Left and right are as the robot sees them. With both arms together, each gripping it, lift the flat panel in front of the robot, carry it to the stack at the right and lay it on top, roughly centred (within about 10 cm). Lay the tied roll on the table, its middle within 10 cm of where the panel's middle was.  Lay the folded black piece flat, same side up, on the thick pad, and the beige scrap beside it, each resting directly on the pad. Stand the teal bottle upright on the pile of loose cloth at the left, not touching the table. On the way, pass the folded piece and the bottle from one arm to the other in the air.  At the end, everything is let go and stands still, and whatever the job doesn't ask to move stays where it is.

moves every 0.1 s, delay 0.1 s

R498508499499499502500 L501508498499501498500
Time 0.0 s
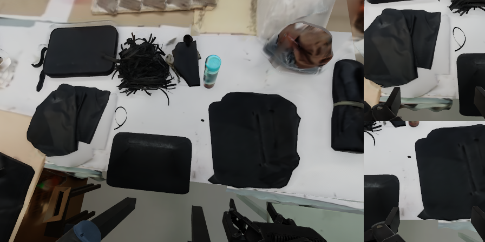C577 R536616226503587549600502491087 L355618245504588548600500492088

R496515498498499504500 L503515497497501496500
R492531495496498509494 L505530493494502492494
R490540494495497512494 L507539492493503489494
R487556492493496516488 L509554488490504485489
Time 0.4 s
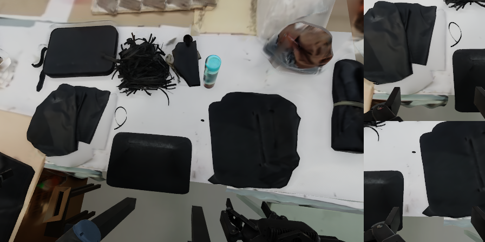C577 R534623225496589546599509492084 L357625244511589543599493490085

R485562491492495518494 L511561487489505483494
R483569490490495520488 L512568485487505481488
R482569489491494520494 L511569485488505481493
R482570489491494520488 L511569484487505481487
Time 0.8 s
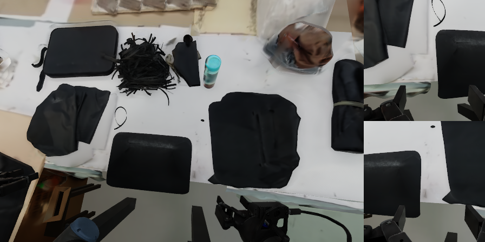C577 R529646221472589536595531496072 L360647239532590529595470487073

R482570489491494520493 L512568484487505481494
R483569490490495521488 L512568485487505481488
R483569489490495521493 L512568485487505481494
R481569490491495520488 L514568486488505482489
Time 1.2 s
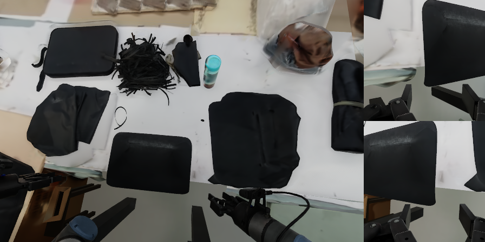C577 R522671217448582522584554498059 L365672233555583512584446488060

R479568491492495518494 L516567486489505482494
R473565495493496515491 L523564489491504485492
R469561497494497513500 L529560491492503488500
R468551500496497509500 L531549495494502492495
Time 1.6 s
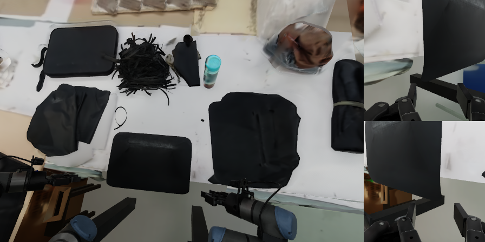C577 R515693215431572512572570496050 L370693229570571500571430491052

R472543501497498507500 L528541496496502494500
R480528501498499504500 L520527498498501497500
R485521500498500503500 L515519498499501498500
R493509500 L507508500
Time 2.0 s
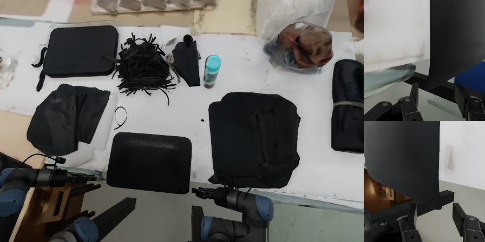C577 R505710215424565507564576494047 L381710227576565494565424494047

R497504500 L503504500
hold
hold
hold
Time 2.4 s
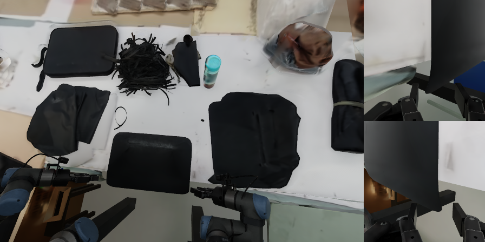C577 R503712215424564506564577494047 L382711227576565493564424494047

hold
R496504502 L505504499
R492508502 L510508499
R485515502 L518514498
R481518501 L522517498
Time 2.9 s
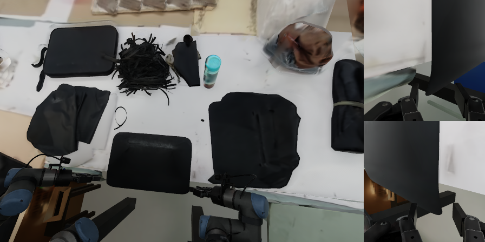C577 R502713216424564507564577494047 L384713227576565494564424494047

R479519501 L523518498
R481517500 L521517498
R485514500 L516513498
R488511500 L513510498
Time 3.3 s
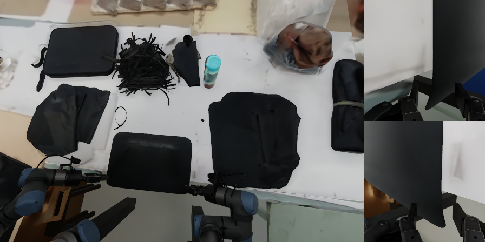C577 R495719216423564507564577494047 L391719227576565494564424494047

R494507500500499500460 L507505499499499500460
R498503499500499500460 L504502500499499500460
R500501499500499500460 L501500500500500500460
R500500500500500500468 L500500500500500500471
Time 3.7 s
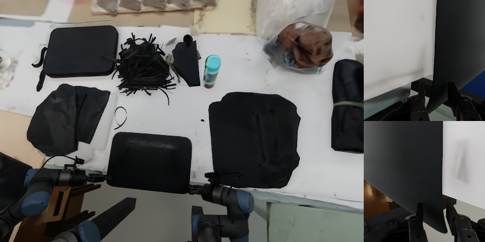C577 R492721216423564506564577495026 L394721226576565494564424495027

R500500500500500500478 L500500500500500500478
R500500500500500500479 L500500500500500500478
R500501500500500500479 L500500500500500500478
hold
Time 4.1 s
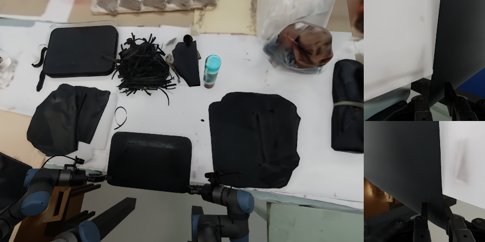C577 R493721216423564506564577495020 L394721226576565494564424495022

hold
hold
hold
R499494499 L500494500
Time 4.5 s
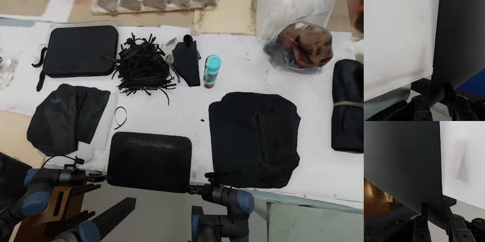C577 R493721216423564507564577495020 L394721226576565494564424495022

R500488499 L500488500
R500477499 L501477499
R499471500 L501470499
R499467500 L501466500
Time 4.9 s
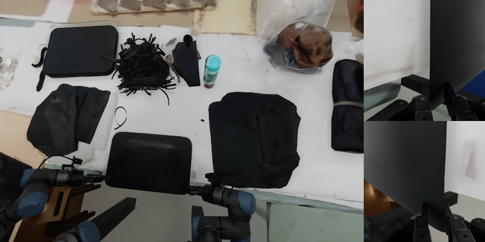C577 R493716216423564506564577495020 L394716226576565494564424495021

R499467500 L500467500
R499474500 L501475500
R499481501 L501481500
R499491501 L501491500
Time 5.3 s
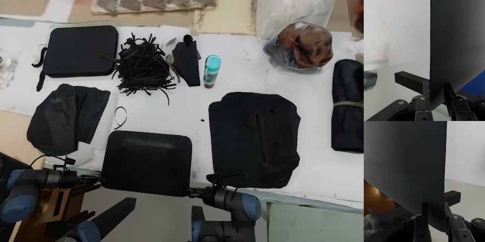C577 R493705216424564506564577495019 L394706226576565494564424495021

R499496500 L501495499
hold
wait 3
R507496501 L509497501
R515493503 L516493502
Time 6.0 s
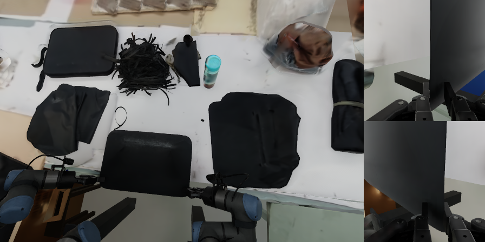C577 R493704216424564506564577495019 L394704227576565494565424495021

R530486506 L532486505
R540481508 L541481507
R555476511 L557476510
R563474512 L564474512
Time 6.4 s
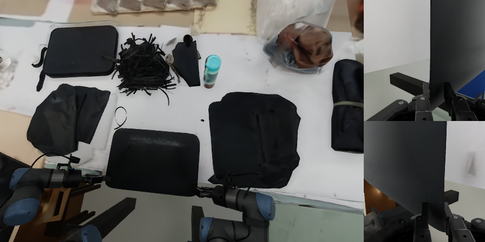C577 R504699218423564506564577495019 L405699229576565494564424495021

R569476513 L572478513
R571480513500500499490 L573482513500500498490
R573487514 L575491513
R573492514500500498490 L575495512
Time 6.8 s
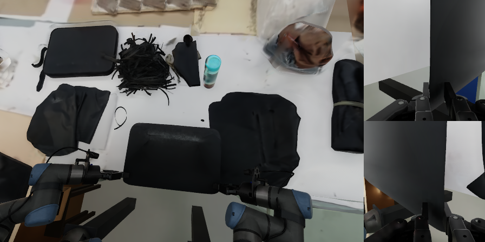C577 R529691223424565507564576495019 L430692234576564494564423495021

R574496513 L576501512500501498490
R573497513500500498490 L576502512
R574498513499500498490 L576503513499501497490
R574498513 L576503513
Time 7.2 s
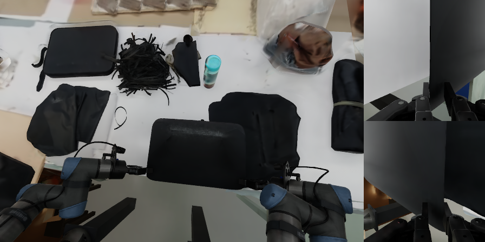C577 R557688228425566507566575495019 L458692239578562494562422494021

R574498513499500498490 L576503513499500497490
R574498513 L576503513
R573498514500500498490 L575503513500500498490
R573499513 L576503513
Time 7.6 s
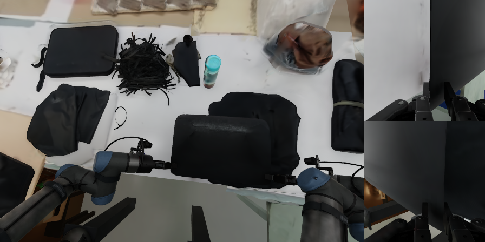C577 R584687234427568507568573494019 L485693244580560493560420495021

R573499513500500498490 L576504512500500498490
R574498513 L576504512
R570501513499500498490 L572507512499500497490
R567505513 L570510512
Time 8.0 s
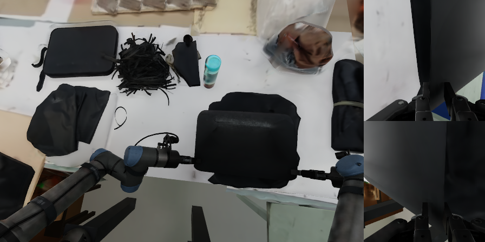C577 R608686238429570507570572494019 L509694249581559494558419495021

R553517510499500498490 L555522509500500498490
R541525507500500498490 L543530506500500498490
R525530504 L527534503
R519527504 L521530502
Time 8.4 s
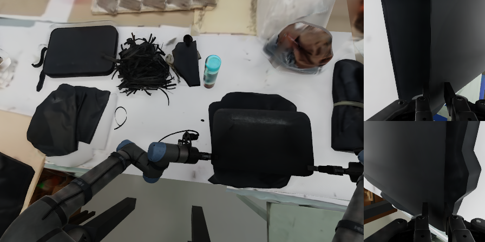C577 R630691242431572507571570494019 L531702253582556494556417495021

R509522502 L511522501
R504518501 L505518500
R500511500 L501509499
R499507500 L501504499
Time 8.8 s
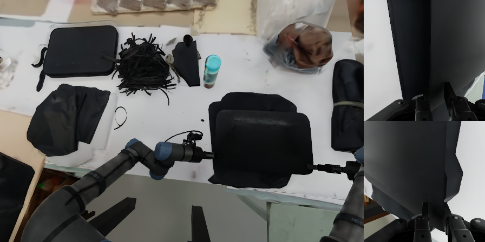C577 R633698243431572507572569494018 L535710254583556493556417495021

R499502500
R499502500
hold
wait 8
R504501499499500499514 L496500499500501499514
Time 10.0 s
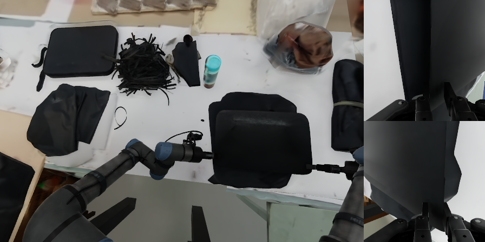C577 R634699243431572507572569494018 L535711254583556493556417495021

R508501499499500499507 L492500499500501499507
R514502499500500499507 L487500500500500499507
R515502498 L486498502
R514502498 L487497502
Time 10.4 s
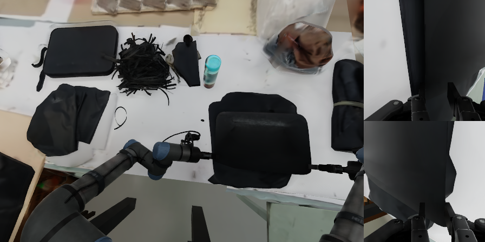C577 R637699243432573507572569494025 L532711254583555493555417495028

R512502498 L488498502
R511495498 L488490501
R512488498 L487483501
R519473498499500500513 L481467502
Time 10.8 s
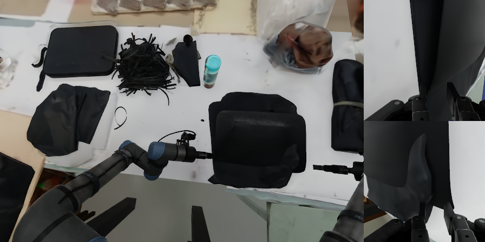C577 R641698242432573507572569494025 L528710254583555493555417495028

R525464498500500500513 L474458503
R541463510503502493524 L460447511502497501505
R551470522506505487513 L450445519503494503505
R559489539510509479521 L439450531505490505512
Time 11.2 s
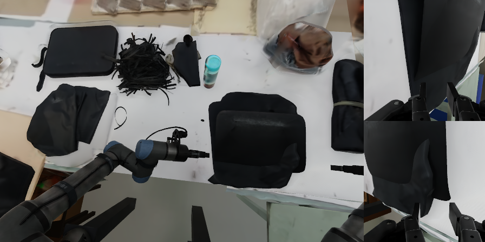C577 R652685244435576510575565494044 L517695256583556495556417496030

R559503546512511475510 L435457537506487505508
R558514551514512473519 L432462541508485506516
R558510553514511472510 L432461541508485506509
R557510552514511472518 L432461542508485506517
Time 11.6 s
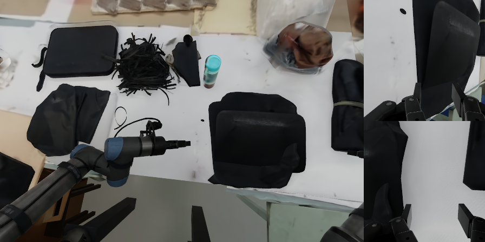C577 R674686261464588530591540491064 L493679270578561513562421499044

R557509552513511472510 L432461542507485505508
R549509544511510476515 L432461541507485506516
R543509539510509480507 L432461541507485506508
R528510526507506487508 L432461541507485506517
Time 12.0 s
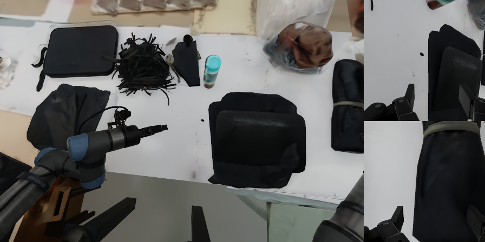C577 R694688279499588547598510483081 L468665285569564533567426504061

R520508519505504491500 L431461542508485506509
R509505509502502496500 L433461540508486506516
R504504505 L434462539507486506508
R500502501 L444467534506488505512
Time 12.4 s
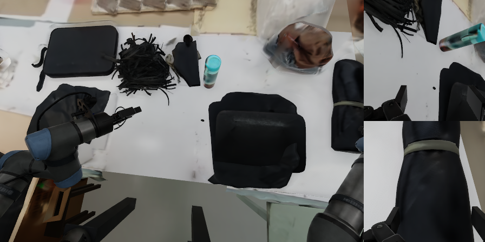C577 R701690285511585552598501478087 L443652300556565551571431510078

R499502501 L452472529505489504505
R499502501 L468481519504493503507
R499502500 L477485514503495502500
R500502500 L490492506
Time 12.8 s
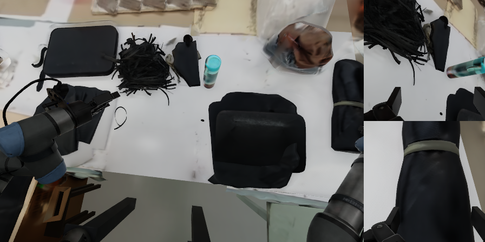C577 R701690285511585552598500478087 L427643309546565561573434515087

L495496503
hold
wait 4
R502505506
R504510513501500499500
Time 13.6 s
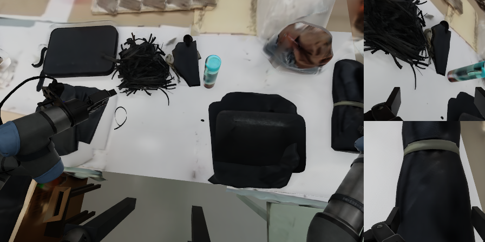C577 R701690285511585552598501478087 L425642310545564562573434516088

R508519525503500499500
R510525532505500499500
R509527531505500499500
R507528525504500499500
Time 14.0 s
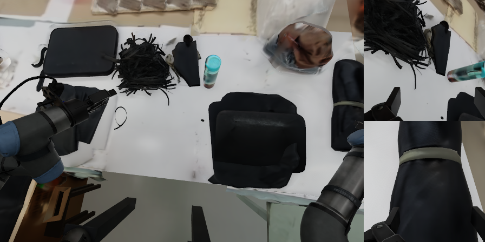C577 R704697294513582555597500478087 L425642310545564562573434515088

R503523514
R501519507
R499513499
R499512497
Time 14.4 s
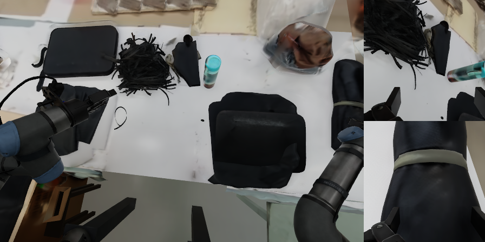C577 R705705299513581558597500478087 L425642310545564562573434515088

R498508493
R497506490
R497502488
R498501488
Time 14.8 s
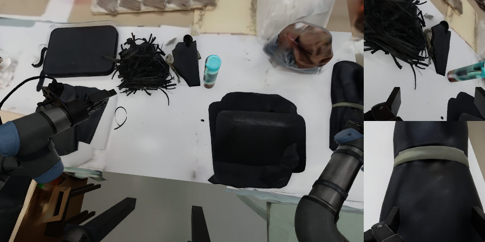C577 R704707297513581558598500478087 L425642310545564562573434515088

R498501488
R498501488
R498502488
R498502488
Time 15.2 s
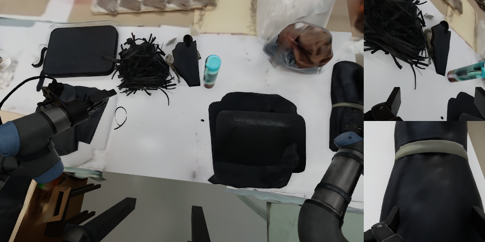C577 R703707293513580558598500478087 L425642310545564562573434515088

R499502491
R500501495
hold
hold
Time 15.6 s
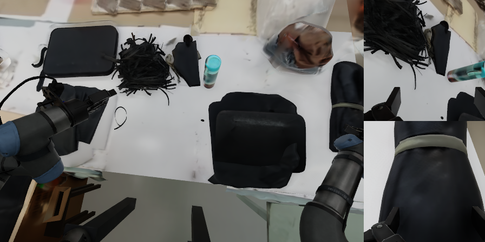C577 R703708291513581558598500478087 L425642310545564562573434515088

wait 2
R499500496
R499500493
R498501491
R498501491
R498501491
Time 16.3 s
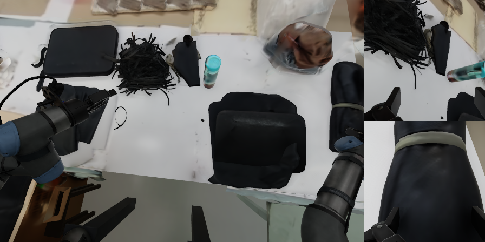C577 R703708289513581558598500478087 L425642310545564562573434515088

R498501492
R499501495
R499501497
hold
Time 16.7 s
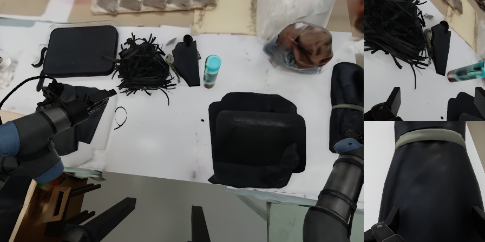C577 R702708287513581558598500478087 L425642310545564562573434515088

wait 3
R500501496
R499501493
R498501491
R498502491
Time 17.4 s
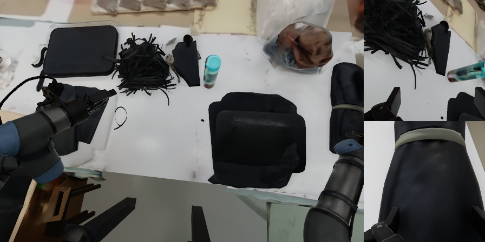C577 R702708285513581558598500478087 L425642310545564562573434515088

R498502491
R498502491
R498502494
R499502497
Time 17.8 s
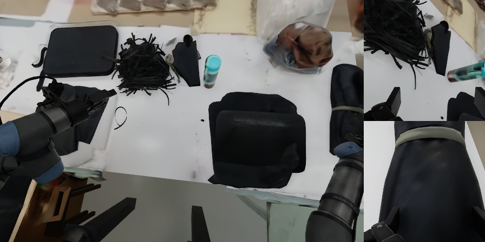C577 R701708283513581558598500478087 L425642310545564562573434515088

R500502499
R500502499
R500502499
R500502499
R500502499
R500502499
R500502499
R500502499
R500502499
R500502499
R500502499
R499502494
R498501489
R497501483
R497502482
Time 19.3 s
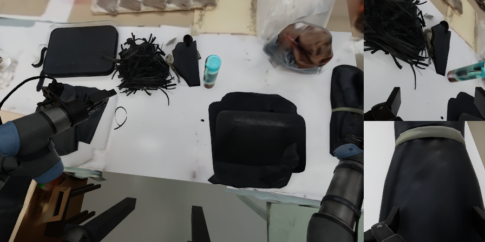C577 R701708280513581558598500478087 L425642310545564562573434515088

R497502480
R497502480
R497502479499499501500
R497502480
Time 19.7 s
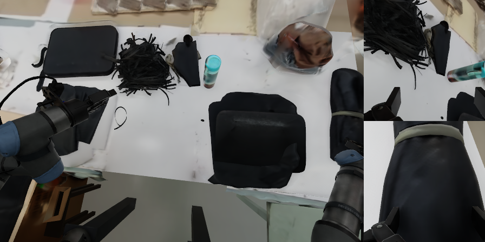C577 R700708274513581558598500478087 L425642310545564562573434515088

R497502479
R496502479
R496502479
R496502480
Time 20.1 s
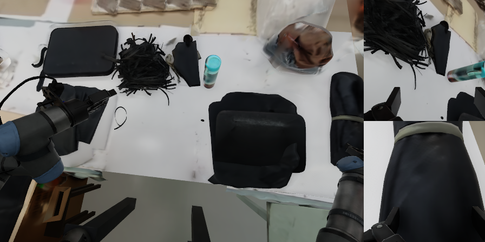C577 R699708266512581558598500479087 L425642310545564562573434515088

R497502480
R497502480500499500500
R497502479
R496502479
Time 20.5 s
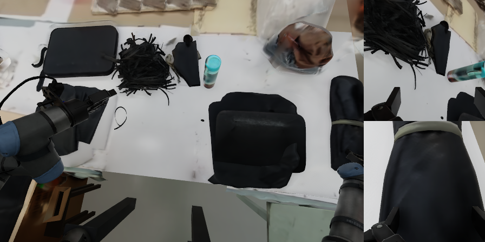C577 R698708260512581558598500480087 L425642310545564562573434515088

R496502479
R496502479
R497502479
R497502479
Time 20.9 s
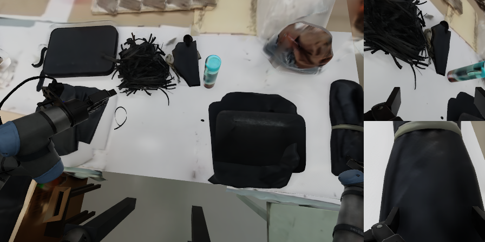C577 R697708253512581558598500480087 L425642310545564562573434515088

R496502480
R496502480499499500500
R496502479
R497502479
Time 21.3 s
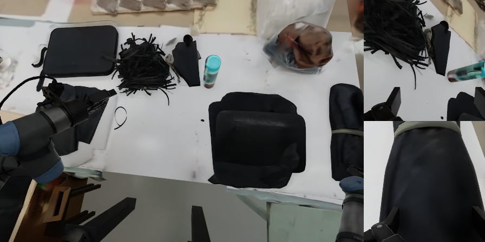C577 R696708246512581558598500480087 L425642310545564562573434515088

R496502480
R497502481
R497502484
R498502487
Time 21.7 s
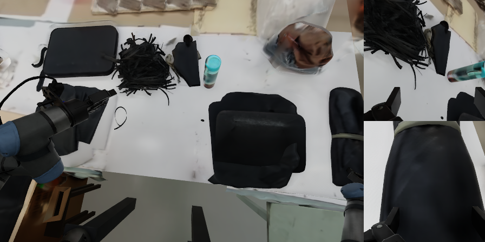C577 R695708239511581558598500481087 L425642310545564562573434515088

R498502493
R499502496
R499502499
R499502499
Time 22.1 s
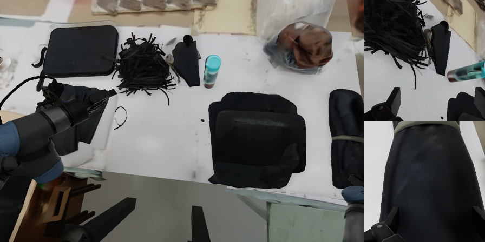C577 R694708237511581558598500481087 L425642310545564562573434515088

R499502499
R499502499
R499502499
R499502499
R499502499
R499502499
R499502499
R499502499
R499502499
R499502494
R499501489500499500500
R498502483
R498502481
R497502480
R498502479500499501500
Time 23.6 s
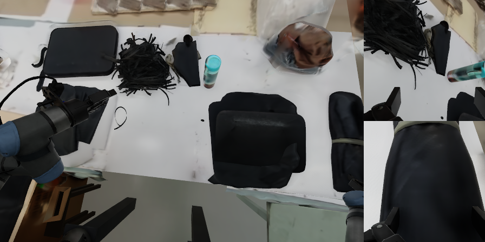C577 R694708232511581558598500482087 L425642310545564562573434515088

R497502479
R498502479
R497502479499499500500
R498502479
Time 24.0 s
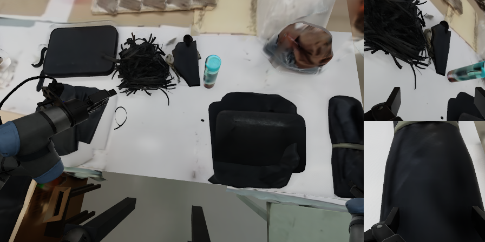C577 R693708225510580559599500483087 L425642310545564562573434515088

R497502478
R497502479
R497502479500499501500
R498502479
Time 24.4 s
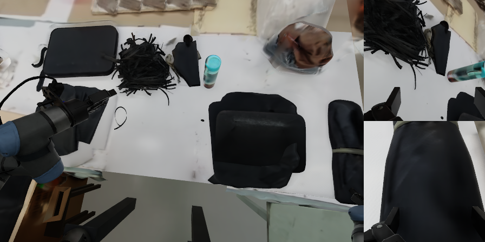C577 R693708217510581558599500484087 L425642310545564562573434515088

R498502479
R498502479499499500500
R497502479
R497502479
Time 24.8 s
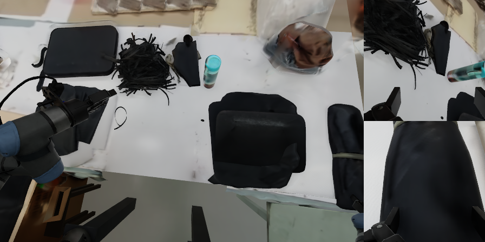C577 R692708210509581559599500485087 L425642310545564562573434515088

R497502479
R498503479500499501500
R497503478
R497503479
